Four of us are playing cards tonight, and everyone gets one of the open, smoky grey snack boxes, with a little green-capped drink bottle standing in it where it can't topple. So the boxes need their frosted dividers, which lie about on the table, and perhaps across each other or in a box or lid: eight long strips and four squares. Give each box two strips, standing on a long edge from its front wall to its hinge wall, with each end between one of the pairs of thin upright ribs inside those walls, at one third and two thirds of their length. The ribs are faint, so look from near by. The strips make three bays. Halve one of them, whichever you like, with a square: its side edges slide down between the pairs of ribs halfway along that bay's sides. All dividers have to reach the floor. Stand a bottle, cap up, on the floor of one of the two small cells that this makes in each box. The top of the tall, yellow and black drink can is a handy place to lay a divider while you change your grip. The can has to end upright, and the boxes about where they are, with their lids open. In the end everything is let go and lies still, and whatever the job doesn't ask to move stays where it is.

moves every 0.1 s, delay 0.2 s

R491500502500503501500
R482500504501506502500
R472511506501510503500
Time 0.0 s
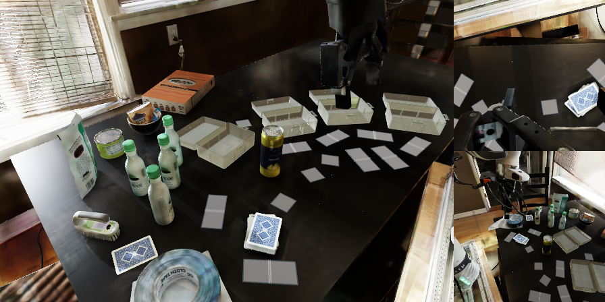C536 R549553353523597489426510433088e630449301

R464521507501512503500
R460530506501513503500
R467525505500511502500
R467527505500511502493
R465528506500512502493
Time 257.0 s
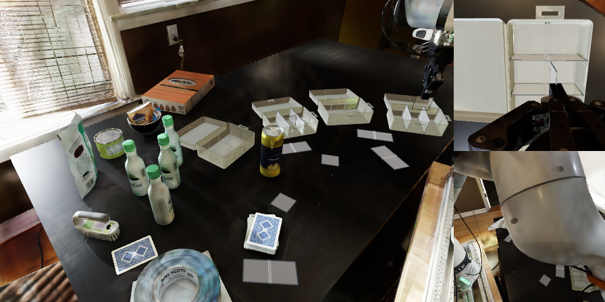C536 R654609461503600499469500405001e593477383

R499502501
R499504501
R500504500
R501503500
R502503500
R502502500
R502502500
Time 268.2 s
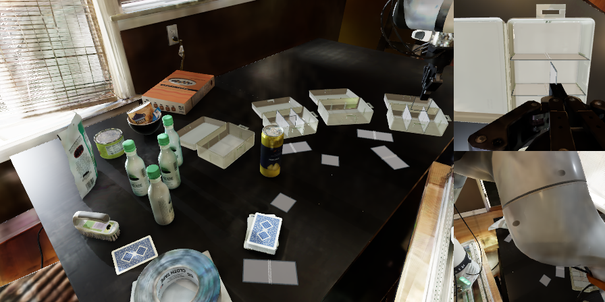C536 R654610461503600500468501405001e593478383

R500506499
R500506499
R501505499
R501503500
R501503500
R501503500
R501503499
R501502499
hold
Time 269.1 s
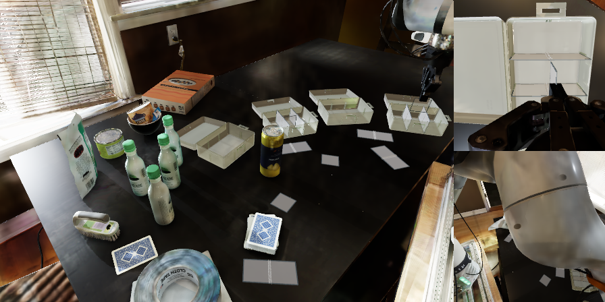C536 R653611461503600500468501405001e593478384

hold
R499497501
R499498500
R499498500
R499498499
R499498499
R499500499
R499503499
R499503499
R500503499
R500503499
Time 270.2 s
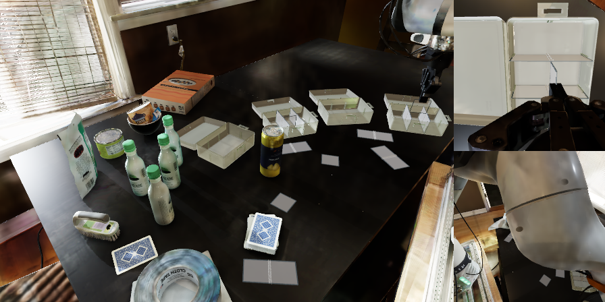C536 R654612461504600500469501405001e593479384

R500503499
R500503499
R499503499
R500502499
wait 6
R500502500
R499504500
R499507500
R500509500
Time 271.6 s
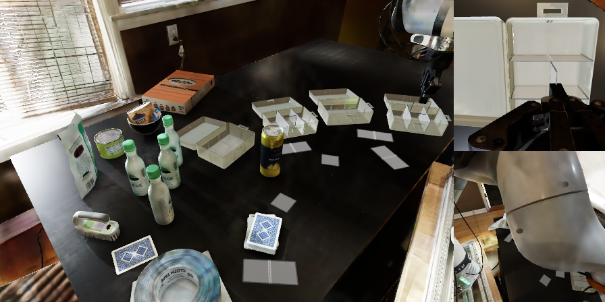C536 R654613461503600500469501405001e593479385

R501511500
R501512500
R501512501
R501513502
R501513503
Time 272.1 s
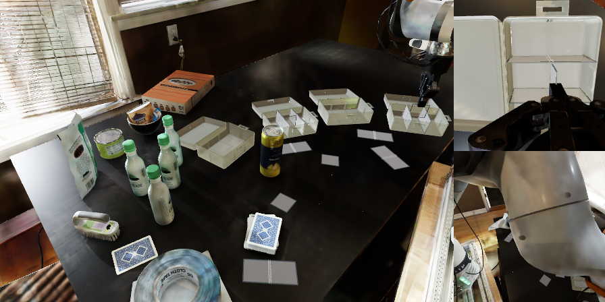C536 R653616460503600500469501405001e593481386

R501512503
R501509503
R501509504
R501508504
R501507504
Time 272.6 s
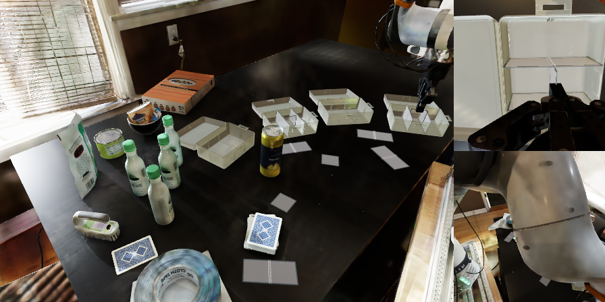C536 R653621460503600500469501405001e593483387

R501507504
R501507504
R500505504
R501503504
R501501504
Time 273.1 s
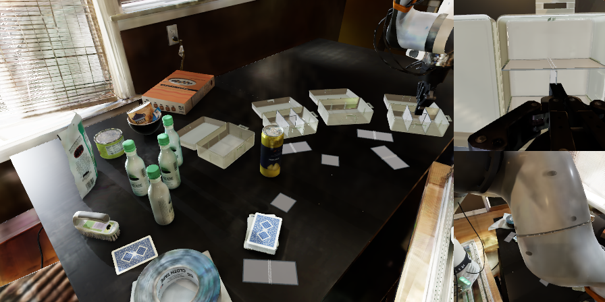C536 R653623460503600500469501405001e594485389

R500501504
R500501504
R500501503
R500501503
hold
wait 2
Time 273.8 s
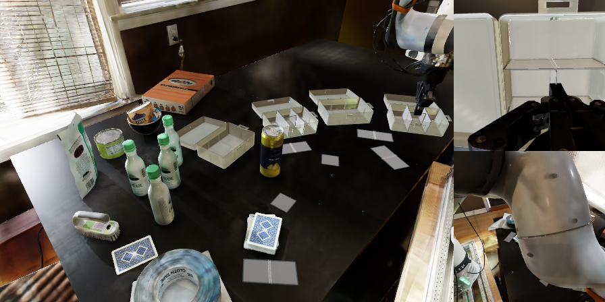C536 R653624461504600500469501405001e594486389

hold
hold
hold
R500500499500500499527
R500500499500500499527
R500500499500500499525
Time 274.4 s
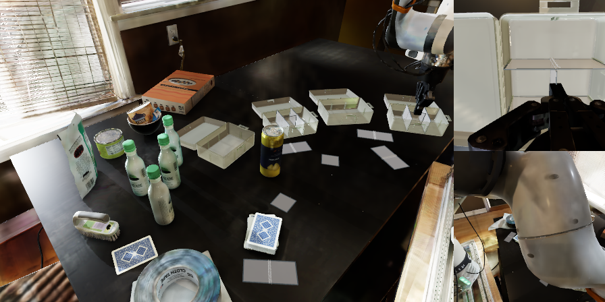C536 R654624461504600500469501405002e594486389

R500499500500500499516
R500497501501500499506
R500497501
R499497500
R499497499
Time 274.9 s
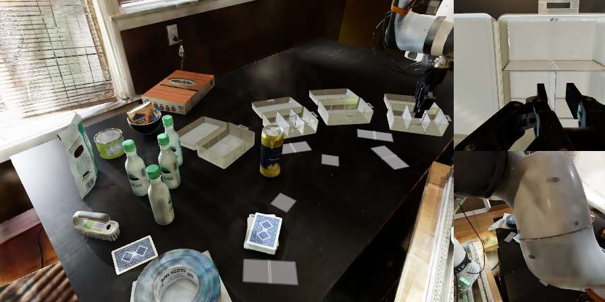C536 R654625461504600500469501405028e594486389

R498498499
R498498498
R499498498
R499498498
R500495497
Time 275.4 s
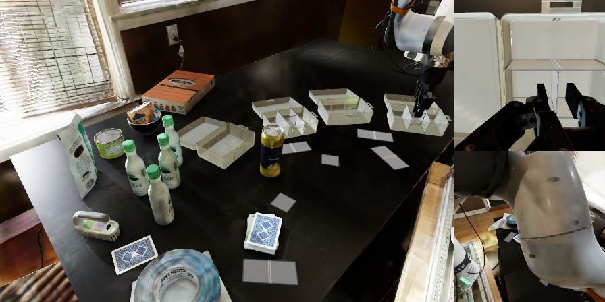C536 R654624462505600500469502405028e593486389

R500492497
R500483497
R500475497
R489467493499504502500
R478462489499508503500
R464468483498511504500
R454476479497513504500
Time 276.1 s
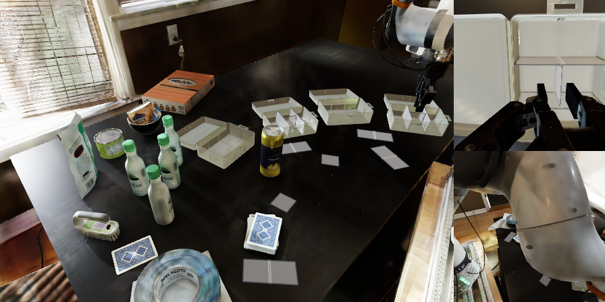C536 R653619463505600503468505405028e592483387

R449483476497513505500
R460490478496511504500
R461491479497511503500
R462490480498512503500
R458489480498514503500
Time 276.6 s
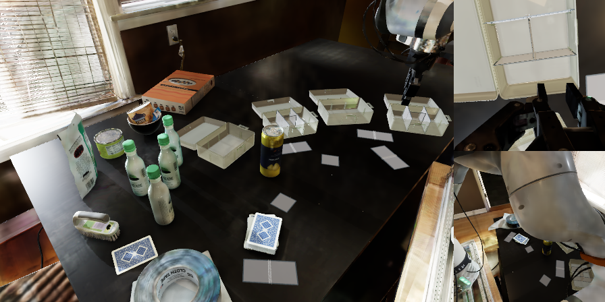C536 R638612460501600504455504411028e586476379

R466490484499511503500
R464490484500512503506
R463490485501513502506
R459490485501514502505
R466491487501512502500
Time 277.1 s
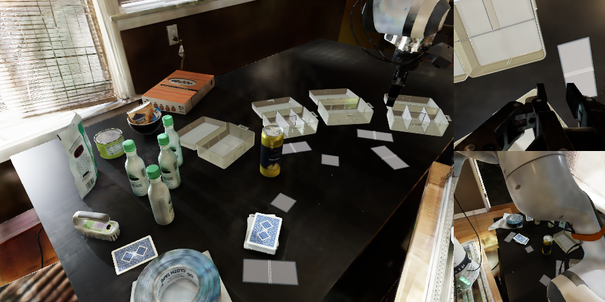C536 R623610456499600503444502417031e581471373

R464491487501512502500
R464490487502513502500
R460489486502514502500
R467490488502512502500
R465490487502512502500
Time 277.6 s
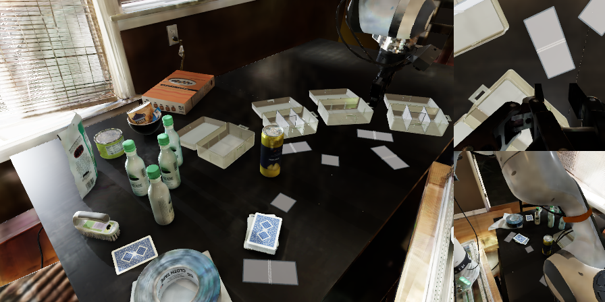C536 R609608452497600505433501426034e577468366

R463490487502513502500
R459490487502514502500
R467491489501512502500
R465491489502512502500
R465491489502513502500
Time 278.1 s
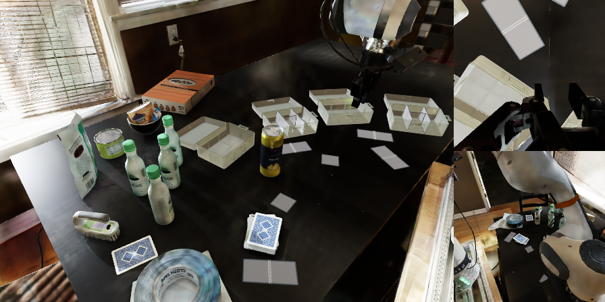C536 R593606448496600508424502436034e574465359

R460490489502514502500
R467491490502512502500
R465491490502512502506
R465491489502513502506
R461490489502514502505
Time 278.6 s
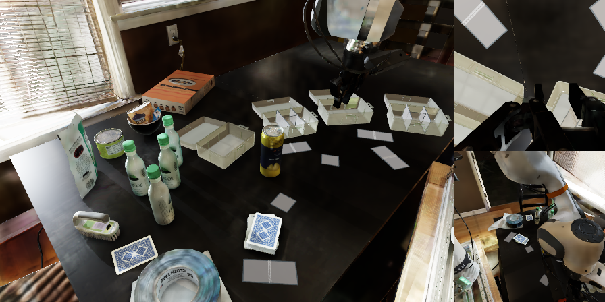C536 R579604445495599511416501446034e570463352

R468492491502512501500
R466492491502512501500
R465492490503513501500
R461491490503514501500
R468492492502511501500
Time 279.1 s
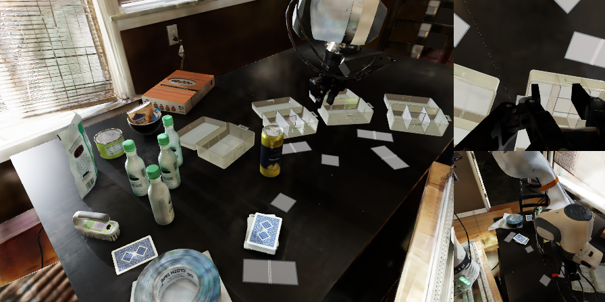C536 R564602441495599514409501459040e567462346

R467493492502511500500
R467493493502513500500
R463492494503514499500
R470494496503511498500
R468495498503511497505
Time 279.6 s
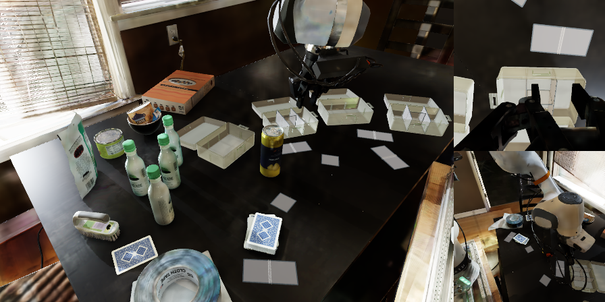C536 R549600437493598517404498472040e564462339

R466495500503512497505
R462493501504513497500
R469495502503510496500
R467495501503510496500
R465495500502512496500
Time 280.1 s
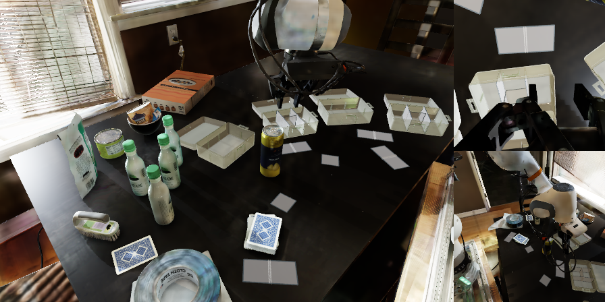C536 R535597432494598521401497486045e559464331

R461494499502513496500
R468495499501510496500
R466495499501511495500
R465496498501512495500
R460494498502513495500
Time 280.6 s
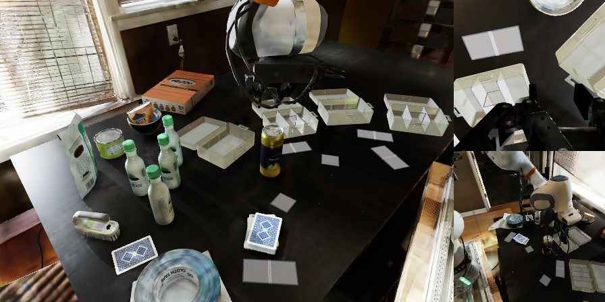C536 R521595429496597525400496499045e553468323

R468495500502510495500
R466495499502511494500
R466495499502512494500
R461494498502514494500
R468495499502511494500
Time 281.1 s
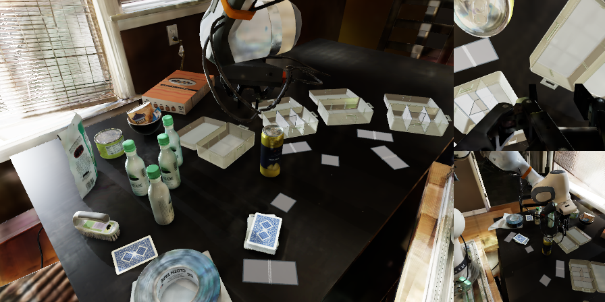C536 R506594426499596527401495513045e547474315

R467495499502511493506
R466495499503512493506
R461493498503514493505
R468494499503512493500
R467494499503512493500
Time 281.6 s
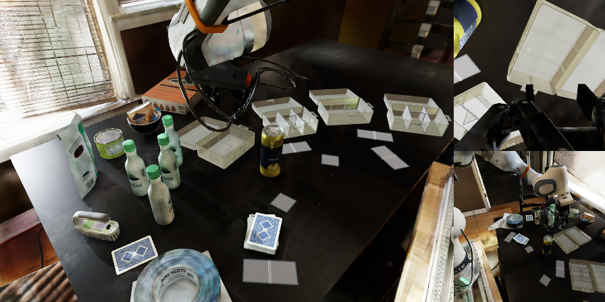C536 R492592423503596528404495526051e542482310

R466495498503513492500
R462494498503514492500
R469495500503512492500
R468495501504512492500
R467496502504513492500
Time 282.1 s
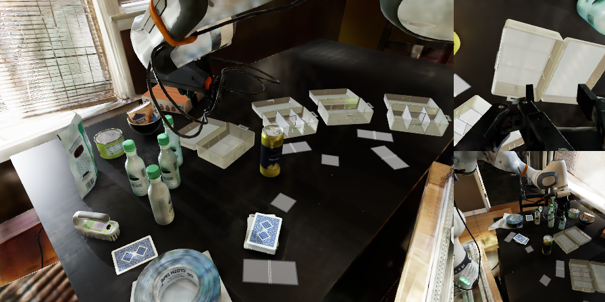C536 R477590419508595529408496539051e538490308

R465495502504514492500
R470496504503512492500
R474498505503511492505
R480500506503510492505
R483501506503510492500
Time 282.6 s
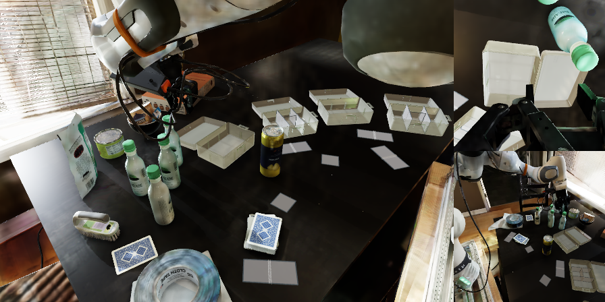C536 R463588415513595530414496550052e534498311

R486502505503509493500
R489503505503508493500
R492503504503507493500
R494503504502506493500
R495502504502506493500
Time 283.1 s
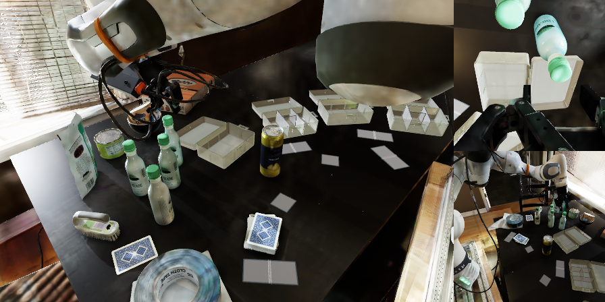C536 R455588415517594530418497557056e532504316

R496502504502505493500
R497502504502505494500
R500502504502504494500
R503502503502504494500
R505502503501504494500
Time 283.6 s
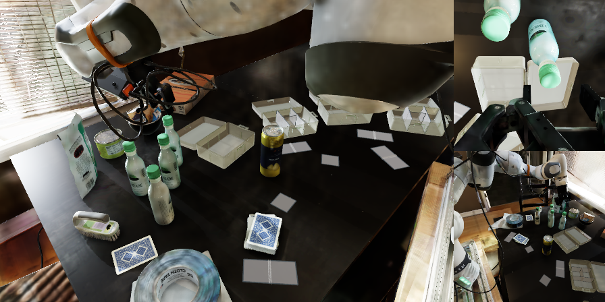C536 R451588414519594530420497560056e531507319

R506502503501503494500
R506502504501503494500
R507502504501503494500
R504502503501502496500
hold
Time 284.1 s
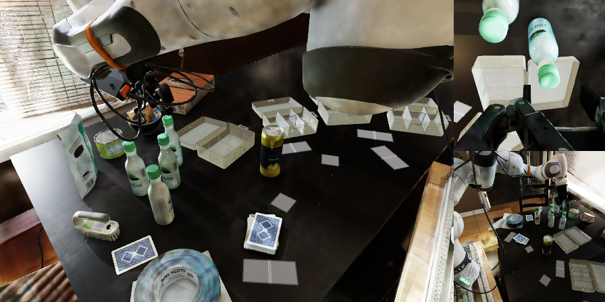C536 R451588415521593530421498561056e530508320

hold
R498499497
R499499497
hold
hold
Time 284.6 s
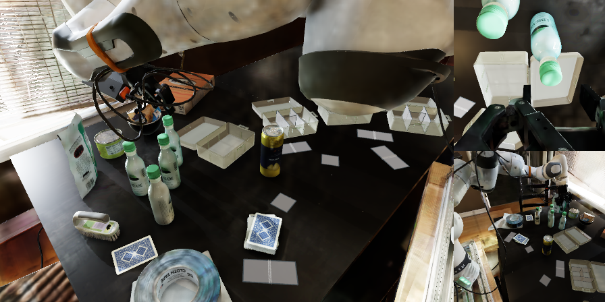C536 R452589416525592531422500563056e530510323

hold
R503508502
R505515504
R506520506
R506518507
R503517506
R500514505
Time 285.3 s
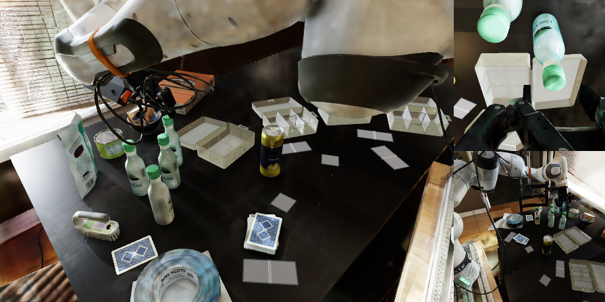C536 R453592415526592530422501563056e530511323

R498513504
R497513504501499503500
R497513504501500503500
R497511504501500503500
R496510505500500503500
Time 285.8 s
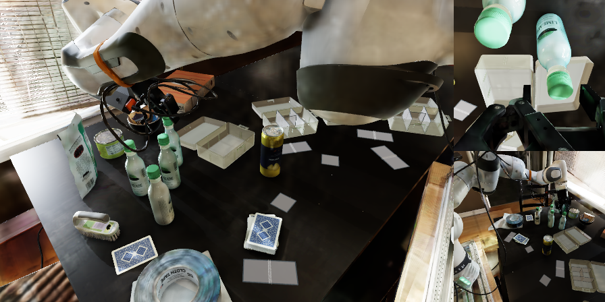C536 R454596416527591530422503563056e530513323

R495510505500499504500
R495508505500499504500
R494506505501499504500
R494505504501499504500
R494504504501499504500
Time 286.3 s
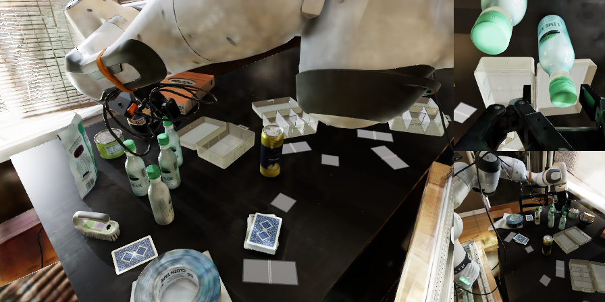C536 R455598416528591530422503563056e529514323

R495504504501499504500
R495503503500499504500
R497504502500500503500
R499503501
hold
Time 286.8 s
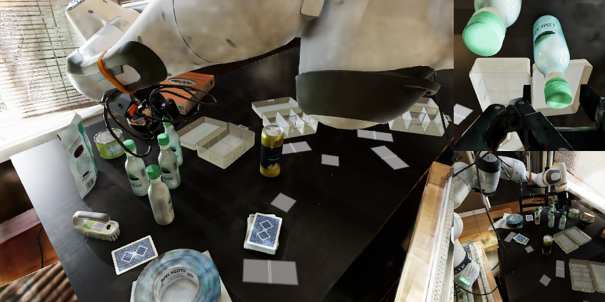C536 R454599417526592531422501563056e529514323

hold
hold
hold
hold
hold
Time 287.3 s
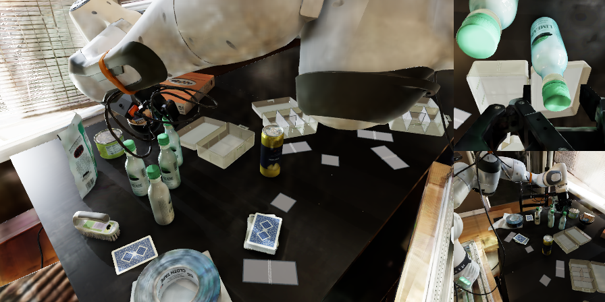C536 R453600417524592530422500563056e529514323

hold
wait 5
R500498500500500500460
R500498500500500500460
R500498500500500500460
R500499500500500500460
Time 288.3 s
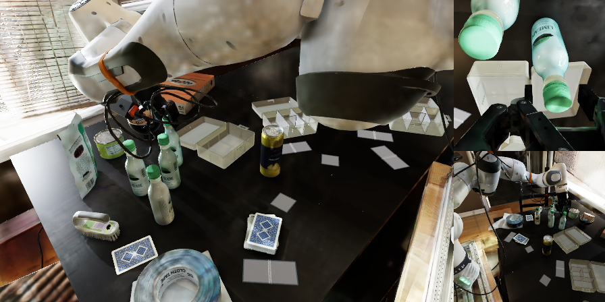C536 R453600417525592530422500563048e529514323

R500499500500500500467
R500499500500500500472
R500499500500500500472
R500499500500500500472
hold
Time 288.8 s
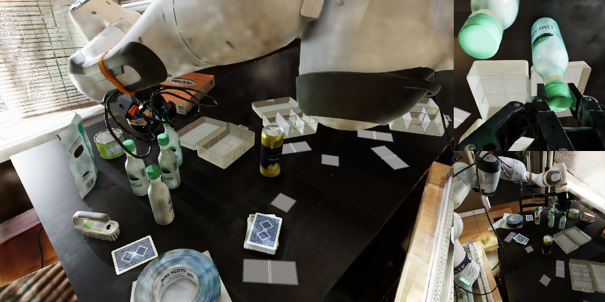C536 R453600417525592531422500562028e529514323

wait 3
R500493500
R500487500
R500468499500503500490
R501451498499506500490
R517442500498510499490
R531438503498513499490
R543454506499513499490
R552472507500513499490
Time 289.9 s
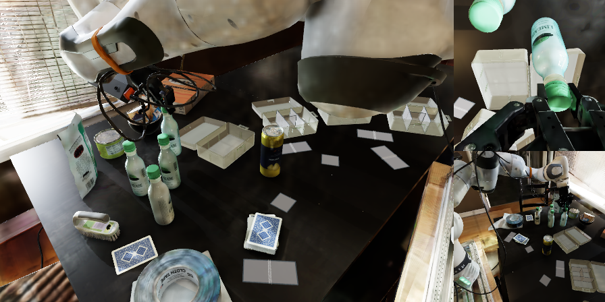C536 R454588418525592530424499565028e530510322

R556487505500512498490
R546496502500509497490
R544498503501507497490
R544497506502506498490
R548496509502506499490
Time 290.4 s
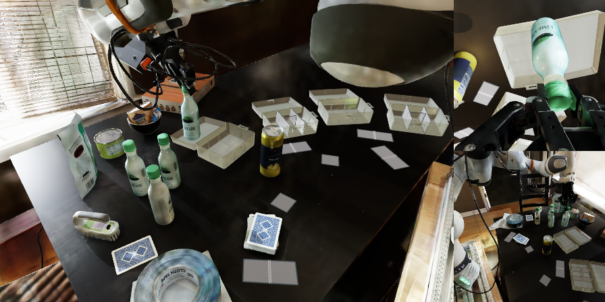C536 R470579422528593524434500575028e533500318

R540495508502505499490
R540494508501505499490
R541494509501506500490
R545494510501506500490
R537494509501505500490
